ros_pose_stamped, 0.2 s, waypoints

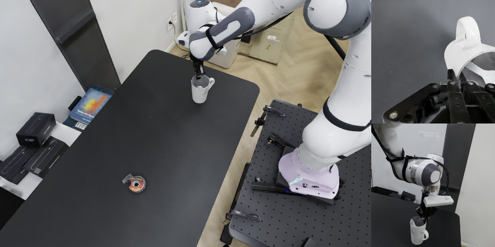R 523 -230 161, -4 2 -100, -63 77 5, 6. Camera 281 455 944, 21 -47 -86, -91 -41 0
pose: {position: {x: 0.5227, y: -0.2303, z: 0.1610}, orientation: {x: 0.336, y: -0.942, z: -0.018, w: 0.016}}
gripper: {position: 0.0060}

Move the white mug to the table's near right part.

pose: {position: {x: 0.5261, y: -0.2413, z: 0.1621}, orientation: {x: 0.452, y: -0.892, z: -0.024, w: 0.012}}
gripper: {position: 0.0000}
